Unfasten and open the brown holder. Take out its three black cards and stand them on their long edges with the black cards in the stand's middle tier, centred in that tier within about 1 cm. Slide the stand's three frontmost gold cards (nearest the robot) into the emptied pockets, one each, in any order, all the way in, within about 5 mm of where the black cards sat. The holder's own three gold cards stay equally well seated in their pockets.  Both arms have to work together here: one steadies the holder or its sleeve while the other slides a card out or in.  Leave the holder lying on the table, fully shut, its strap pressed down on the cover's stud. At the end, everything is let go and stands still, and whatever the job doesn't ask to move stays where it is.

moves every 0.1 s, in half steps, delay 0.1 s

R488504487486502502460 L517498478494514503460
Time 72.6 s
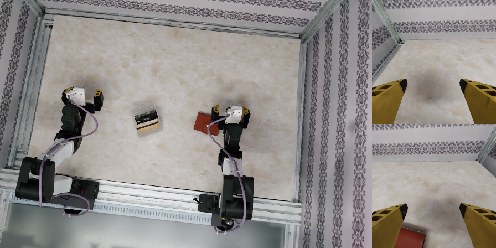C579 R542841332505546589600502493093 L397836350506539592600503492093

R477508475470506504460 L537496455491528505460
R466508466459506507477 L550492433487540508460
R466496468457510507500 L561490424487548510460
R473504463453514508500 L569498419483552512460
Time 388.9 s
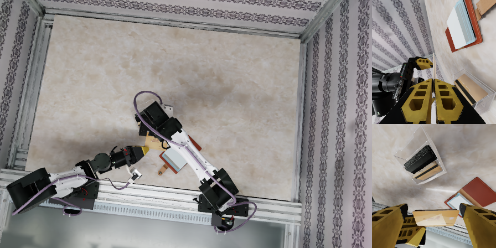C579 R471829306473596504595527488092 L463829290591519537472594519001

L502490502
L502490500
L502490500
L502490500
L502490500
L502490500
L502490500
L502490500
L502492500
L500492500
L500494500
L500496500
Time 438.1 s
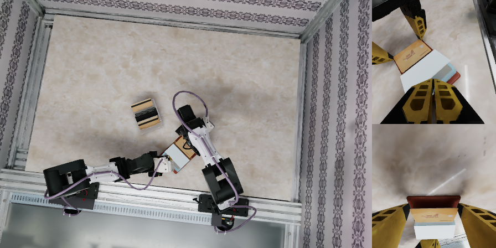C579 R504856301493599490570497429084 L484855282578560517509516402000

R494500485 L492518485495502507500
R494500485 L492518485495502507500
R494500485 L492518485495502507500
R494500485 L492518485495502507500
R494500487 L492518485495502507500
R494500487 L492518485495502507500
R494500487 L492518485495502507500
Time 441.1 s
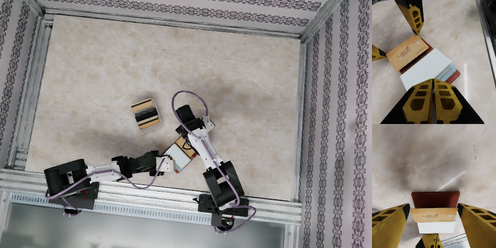C579 R505853302496600493570498428084 L485855282576563516508515401000

R500506498 L502512496
R500506498 L502512496
R500506498 L502512496
R500506500 L502512496
R500506500 L502512496
R500506500 L502512496
R500506498 L502512496
R500506498 L502512496
R500506498 L502512496
R500506498 L502512496
R500506498 L502512496
R500506500 L502512496
R500506500 L502512496
L502512496
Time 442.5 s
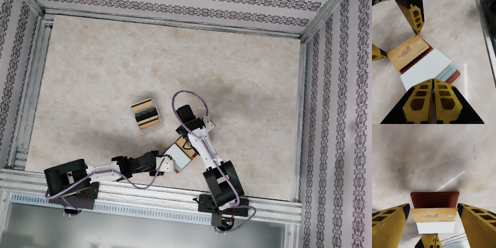C579 R505853302496600492570497428084 L485855282576563516508515402000

L502512496
L502512496
L502512496
L499506490
L494500483
L492494481
L490484483
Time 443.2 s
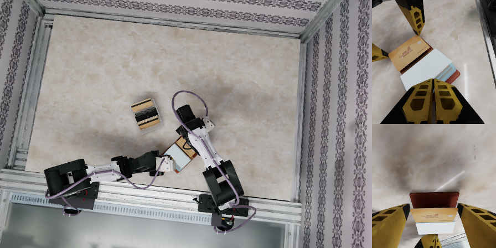C579 R505854302497600492570497429084 L485855282576563516508515402000

L490474483
L494462485
L505448487
L513434492501502490500
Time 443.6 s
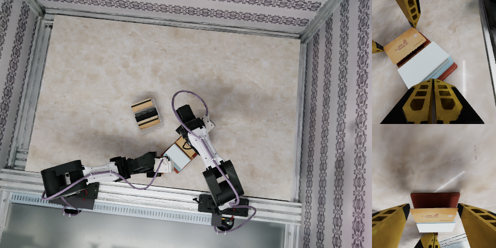C579 R505854302496600492570497428084 L481857281572568515507514401000

L526428499502502486500
L539424505504502481500
L550424512504502479500
L554424518505502477500
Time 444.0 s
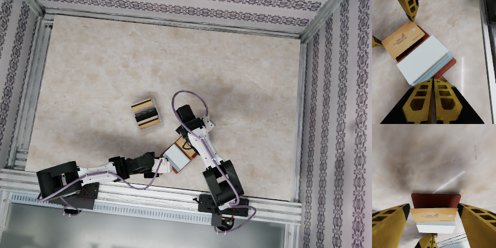C579 R505854302496600492570497429084 L479857280569571514506513401000

L557424519505502475500
L561426521507502473500
L563430525507502473500
L568430528507502471500
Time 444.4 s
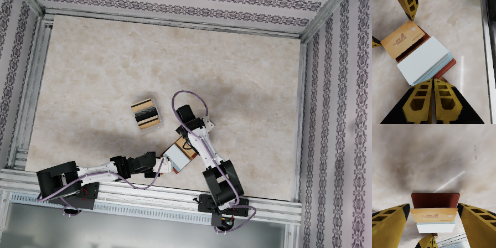C579 R505854302496600492570497429084 L479856280567573513506512401000

L565430524507502471500
L561428521507504471500
L558426515507504471500
L558426515509504471500
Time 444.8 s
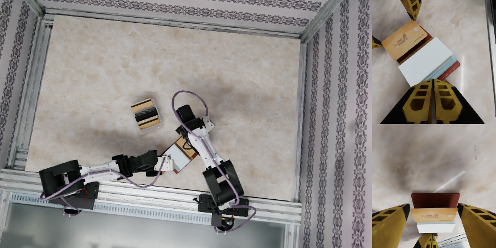C579 R505854302496600492570497429084 L480857282567573514507512401000

L558426515509504471500
L558426515509504471500
L552432514507504473500
L540446511505504477500
L525460507504502481500
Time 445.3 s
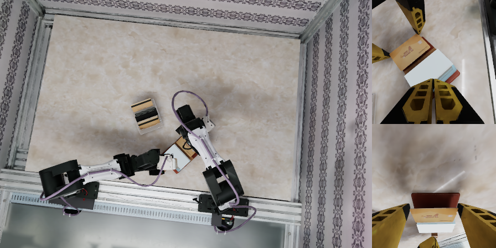C579 R505854302496600492570497429084 L485852283571569514507513401000

L517470504504502485500
L512478503503500490500
L506484501501500494500
L502490500
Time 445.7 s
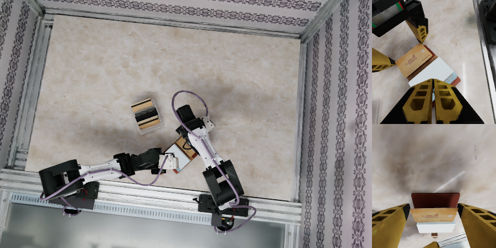C579 R505854302496600492570497429084 L487849284575565514506514401000

L500492500
L500494500
L500496500
hold
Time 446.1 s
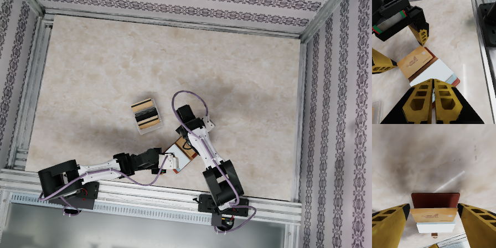C579 R505854302496600492570497429084 L488848284576564514507514401000

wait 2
R502500496 L498510498
R501500492 L498518498
R501498490500502500500 L498526498
R499496492 L496538497
R498492496 L491548493
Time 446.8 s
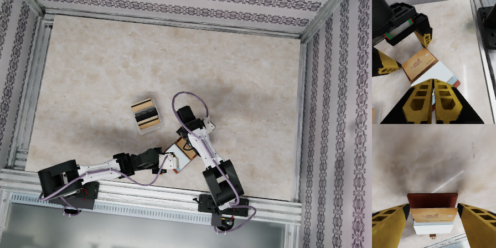C579 R506855300497600490570495429084 L489847284577562515507515401000

R496490500 L485560492497500508500
R494488503504504503500 L481564490497500510500
R495488505506504503500 L478564488497500510500
R495488505506504503500 L478560488497500510500
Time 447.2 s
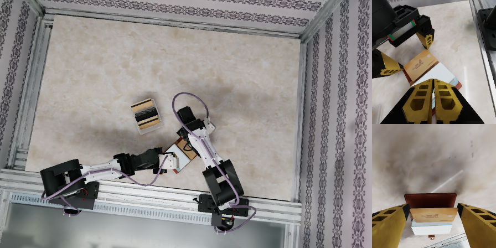C579 R506855300498599490570494429084 L489848284579560515507515401000

R495488505506502501500 L476562489497500512500
R495488505 L476562489497500512500
R497490504 L477558491497498512500
R498494504 L479554490497498512500
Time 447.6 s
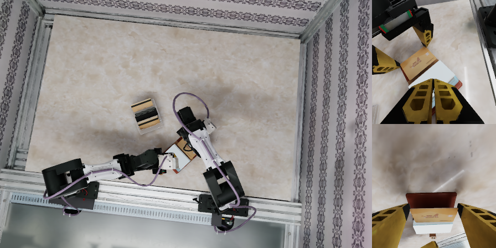C579 R506854300497600491569496427084 L488850284579560515507516401000

L479550492497498512500
L479550494497498512500
L479550494495498513500
L479552492495498513500
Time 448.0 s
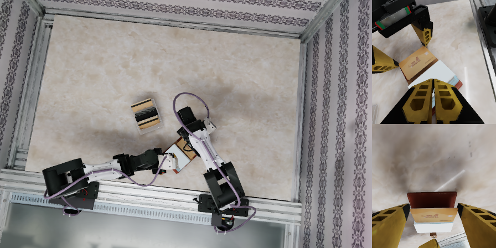C579 R506854300496600492568497427084 L488851284579559515507516401000

L479544494497498512500
L488526497499498506500
L492518497499498506500
L492518497497500506500
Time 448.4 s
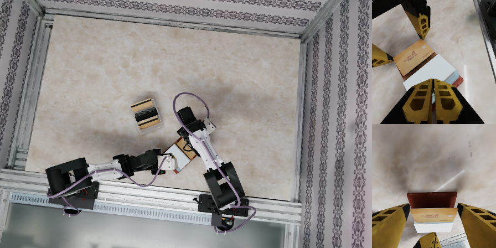C579 R506854300496600492568497427084 L487854284578561515507515401000

L489518495497500508500
L489518495497500508500
L489516495497500508500
R498500500 L489516495499500508500
R496500498 L489516495499500508500
R494500499 L489516495499500506500
R494500497500500502500 L490516497499500506500
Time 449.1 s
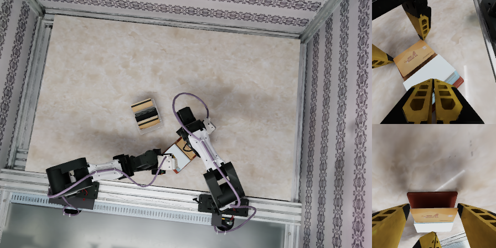C579 R505854300496600492569497427084 L487854284578561515507515401000

R496502498 L489516495499500506500
R498504498 L489516495499500506500
R498504498 L490516497499500506500
R500506496 L489516495499500506500
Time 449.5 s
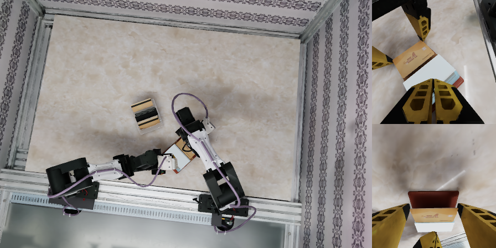C579 R505854300496600493569497428084 L487854284578561515508515401000

R502506496 L489516495499500506500
R501508494 L489516495499500506500
R501508494 L490516497499500506500
R503508494 L489516495499500506500
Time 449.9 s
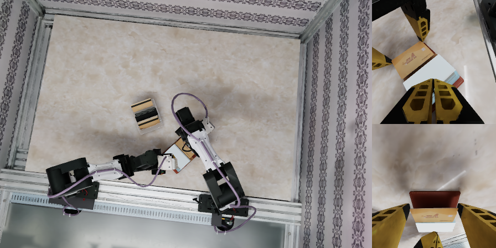C579 R504854300496600493569498428084 L487854284578561515508515401000

R503508492 L489516495499500506500
R503508492 L489516495499500506500
R503508492 L489516495499500506500
R503506494 L490516497499500506500
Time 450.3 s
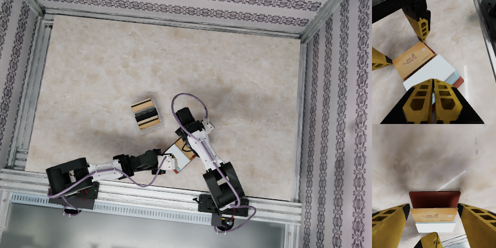C579 R504854300496600493569498427084 L487854284578561515508515401000

R503506494 L490516497499500506500
R503504494 L489516495499500506500
R503504494 L489516495499500506500
R503504494 L489516495499500506500
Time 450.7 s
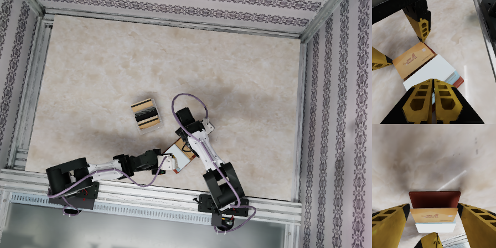C579 R504854300495600494569499427084 L487854284578561515508515401000

R503504496 L489516495499500506500
R503504496 L490516497499500506500
R503504496 L489516495499500506500
R503504496 L489516495499500506500
R503504496 L489516495499500506500
R503502496 L490516497499500506500
R503502496 L489516495499500506500
R503502496 L489516495499500506500
R503502496 L489516495499500506500
R502502496 L489516495499500506500
L490516497499500506500
L489516495499500506500
R502500498 L489516495499500506500
R502500498498498498500 L489516495499500506500
L489516495499500506500
L489516495499500508500
L490516497499500506500
L490516497499500506500
L489516495499500506500
L489516495499500506500
L489516495499500506500
L489516495499500506500
L490516497499500508500
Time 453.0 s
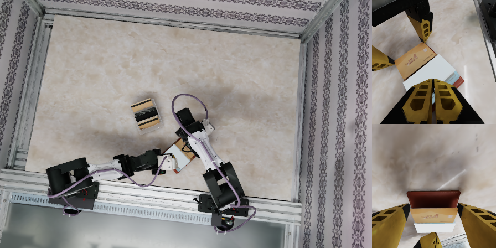C579 R504855299495600492568498427084 L487854284578561515508515401000

L489516495499500506500
L489516495499500506500
R500496504 L490516497499500508500
R500496504 L490516497499500508500
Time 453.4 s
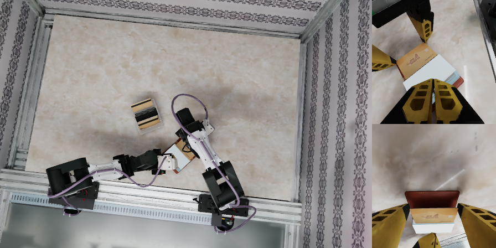C579 R504855299496599491569496428084 L487854284578561515508515401000

R498496502 L490516497499500506500
R498498500 L490516497499500506500
R496498500 L490516497499500506500
R496500498 L490516497499500508500
R494500497 L490516497499500508500
R494500497 L490516497499500508500
R496500497 L490516497499500508500
R496502497 L489516495499500508500
R498502496 L490516497499500508500
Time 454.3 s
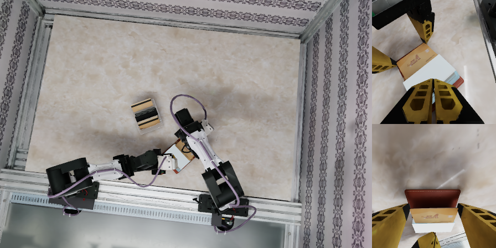C579 R504855298496599491570496429084 L487854284578561515508515401000

R498502496 L490516497499500508500
R498502496 L490516497499500506500
L490516497499500506500
L490516497499500508500
L490516497499500508500
L490516497499500506500
L490516497499500506500
L490516497499500506500
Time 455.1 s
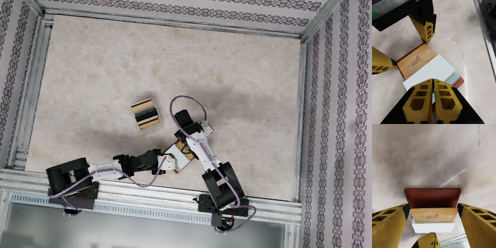C579 R503856298496600492569497428084 L487854284578561515508515401000

L490516497499500508500
L490516497499500506500
R498500498 L490516497499500506500
R495500495 L490516497499500506500
R491500493 L490516497499500506500
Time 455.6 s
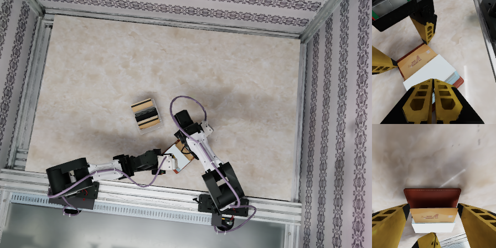C579 R503856297496600492569497428084 L487854284578561515508515401000

R489500491 L490516497499500508500
R491500491498500502500 L490516497499500508500
R491498491 L490516497499500508500
R491498491 L490516497499500506500
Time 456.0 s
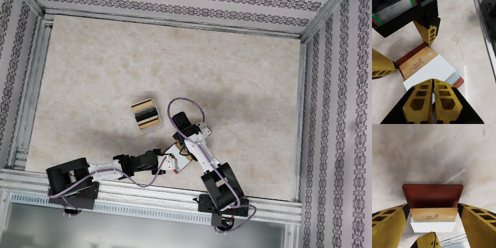C579 R502856296496600492569497428084 L487854284578561515508515401000

R489498489 L490516497499500506500
R486498488 L490516497499500506500
R488498487497500504500 L490516497499500508500
R491498491 L490516497499500506500
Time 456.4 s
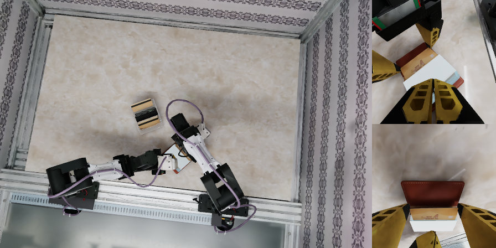C579 R500856295496600492570497428084 L487854284578561515508515401000

R493498495 L490516497499500506500
R495498495 L490516497499500508500
R495496495 L490516497499500508500
R495496495 L490516497499500506500
R495498495 L490514497499500506500
R496498497 L490516497499500508500
R496496497 L490516497499500506500
R498496496 L490516497499500506500
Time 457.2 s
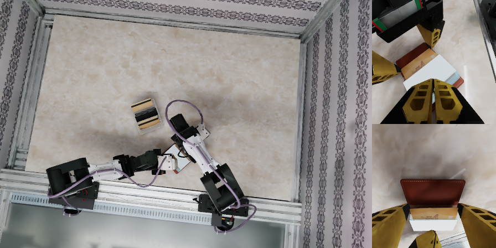C579 R500856294495600491569497428084 L487854283578561515508515401000

R498496496 L490516497499500508500
R495498495 L490516497499500508500
R493498493 L490516497499500506500
R491498491 L490516497499500506500
R489498489498502500500 L490516497499500508500
R486498488 L490516497499500508500
R489498489 L490516497499500506500
R491498491 L490514497499500506500
R493498493 L490514497499500506500
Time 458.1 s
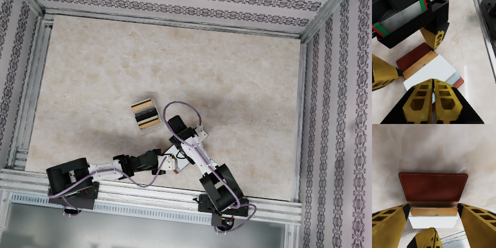C579 R498856293495599490570497428084 L487854283578561515508515401000

R493498491 L490514497499500506500
R491498491502504500500 L490516497499500506500
R491498491 L490514497499500506500
R489498489 L490516497499500508500
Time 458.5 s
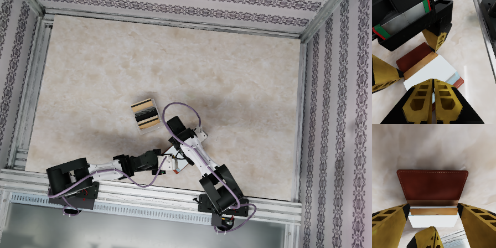C579 R498856292495599490569496427084 L487854283578561515508515401000

R489498491 L490516497499500508500
R491500493 L490514499499500506500
R491500493 L490512499499500506500
R491500495 L492512499499500506500
